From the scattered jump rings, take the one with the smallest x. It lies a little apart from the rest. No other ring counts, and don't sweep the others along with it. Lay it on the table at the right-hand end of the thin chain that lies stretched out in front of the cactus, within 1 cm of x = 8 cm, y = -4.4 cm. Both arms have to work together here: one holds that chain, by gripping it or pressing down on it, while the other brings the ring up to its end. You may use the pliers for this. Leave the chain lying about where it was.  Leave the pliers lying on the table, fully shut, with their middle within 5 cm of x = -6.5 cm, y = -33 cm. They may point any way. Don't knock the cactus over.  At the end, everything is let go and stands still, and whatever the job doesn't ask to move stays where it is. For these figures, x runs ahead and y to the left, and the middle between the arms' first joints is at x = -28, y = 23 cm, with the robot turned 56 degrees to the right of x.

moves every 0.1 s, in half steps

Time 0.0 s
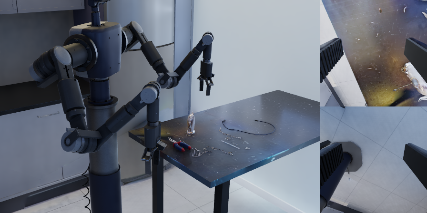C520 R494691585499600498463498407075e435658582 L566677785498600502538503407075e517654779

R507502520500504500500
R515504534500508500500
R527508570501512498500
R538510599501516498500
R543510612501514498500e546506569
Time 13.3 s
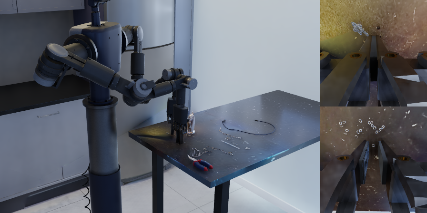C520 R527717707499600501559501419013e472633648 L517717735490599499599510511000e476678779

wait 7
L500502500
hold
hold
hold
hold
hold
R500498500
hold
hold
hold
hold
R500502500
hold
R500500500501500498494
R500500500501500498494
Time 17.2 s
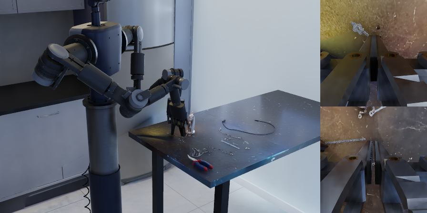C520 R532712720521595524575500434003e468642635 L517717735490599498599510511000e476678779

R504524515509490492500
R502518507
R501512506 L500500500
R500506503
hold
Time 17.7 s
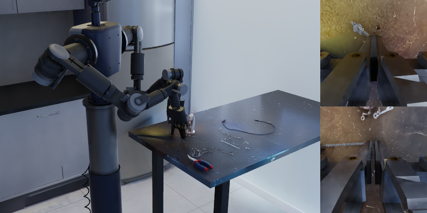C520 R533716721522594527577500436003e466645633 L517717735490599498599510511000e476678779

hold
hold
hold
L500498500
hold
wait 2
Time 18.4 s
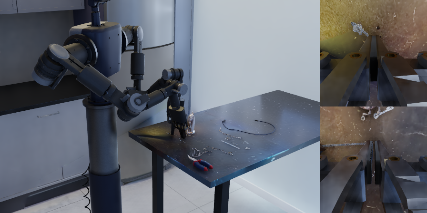C520 R533716721522594527577500436003e466645633 L517717735490599498599510511000e476678779

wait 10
R498494499
R498486499
R490486473489512512511
R480490450476524525511
R480488450474526528508
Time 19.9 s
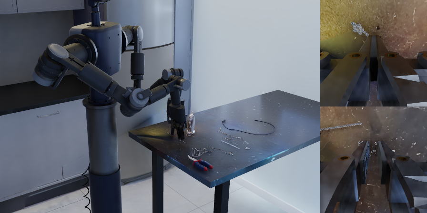C520 R529715714512598514570502428012e469640637 L517717735490599498599510511000e476678779

R480488453474526528500
R485492466481518518500
R493494482489512512500
R496496492494506505500
hold
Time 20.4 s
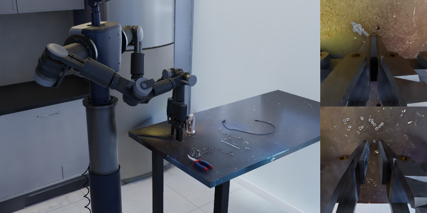C520 R526713707500600500559500420013e473632646 L517717735490599498599510511000e476678779

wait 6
L500502500
R503508500
R504516501
R504516501502500501500
R502514501
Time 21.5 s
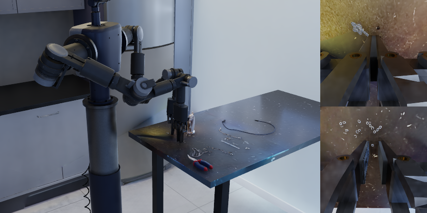C520 R527715707500600501559500419013e473632647 L517717735490599498599510511000e476678779

R500508500
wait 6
R500502500
hold
hold
hold
R500506500
R500508500
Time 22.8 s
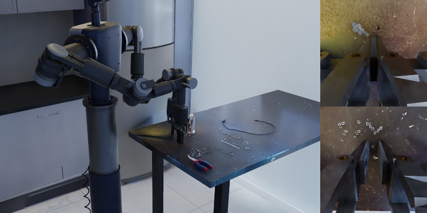C520 R527717707500600501559501419013e472633647 L517717735490599498599510511000e476678779

R498506499
hold
hold
R500502500
R500504500
hold
hold
R500500500
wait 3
R500500500500500500494
R500500500500500500494
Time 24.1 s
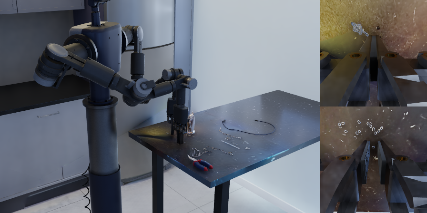C520 R527717707500600501559501419007e472633647 L517717735490599498599510511000e476678779

hold
hold
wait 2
L500498500
hold
hold
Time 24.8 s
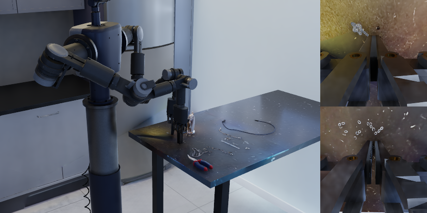C520 R527717707500600501559501419004e472633647 L517717735490599498599510511000e476678779

hold
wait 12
R502492501
R502482501
R502480501
R505482504
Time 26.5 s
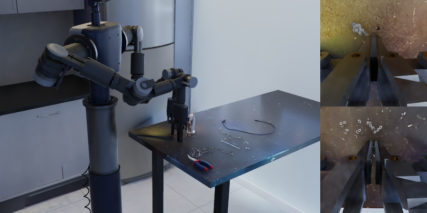C520 R527715707500600501560500420004e473632647 L517717735490599498599510511000e476678779

R503490502
R502496501
hold
hold
R504498511506494495500
R507498520510490490500
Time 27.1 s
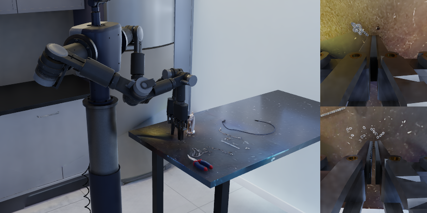C520 R528713710503600504562501421004e472633645 L517717735490599498599510511000e476678779

R512498531517482480500
R516498545525476474500 L500502500
R516502545526474472500
R513506540525474474500
R506516522514488485500
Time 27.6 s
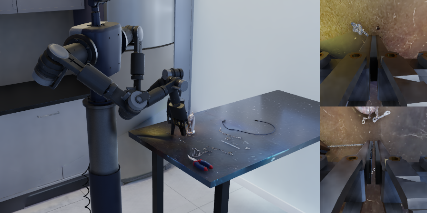C520 R533713721522594527577500436004e467644633 L517717735490599498599510511000e476678779

R501524506
R499516504
R499510502
R500504500
hold
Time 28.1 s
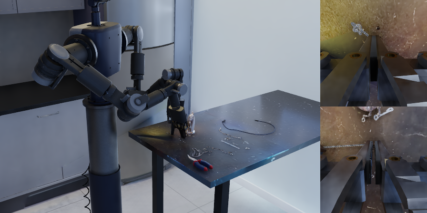C520 R533716722523593528577501436004e466645633 L517717735490599498599510511000e476678779

hold
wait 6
R500500500500500500509
R500500500500500500509
R500500500500500500506
hold
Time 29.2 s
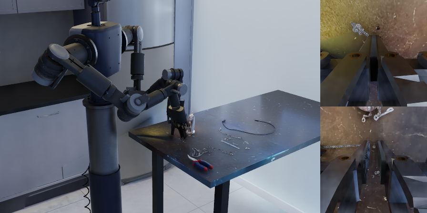C520 R533716722523593528577501436011e466645632 L517717735490599498599510511000e476678779

R496484495 L500490500
R492470491 L500480500
R492442464500500500531 L490458487500500500530
R491420438500500500531 L481440476500500500530
R500436447500500497521 L488450476498500499524
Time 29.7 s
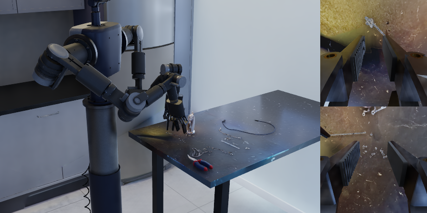C520 R530703714522593528578501437039e467643625 L514709733488599500599511511026e479676776

R502460461 L495466484498500496506
R500482480 L496484492
R503496492 L498494499
hold
hold
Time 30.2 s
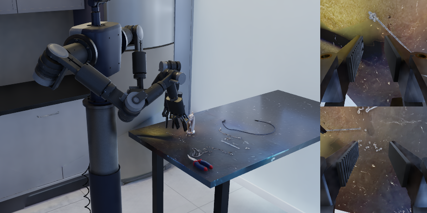C520 R530700711523593528578500437041e468641621 L513706731489599501599511511028e482675774

hold
hold
hold
hold
hold
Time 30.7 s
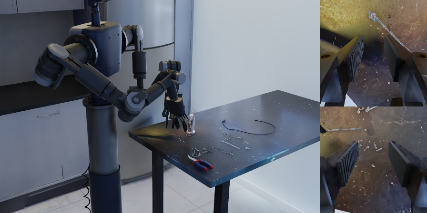C520 R530700711523593528578500437041e468641621 L513706731489599501599511511028e482675774

hold
hold
hold
hold
hold
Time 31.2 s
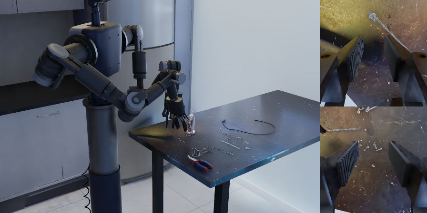C520 R530700711523593528578500437041e468641621 L513706731489599501599511511028e482675774

hold
hold
hold
hold
hold
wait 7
done
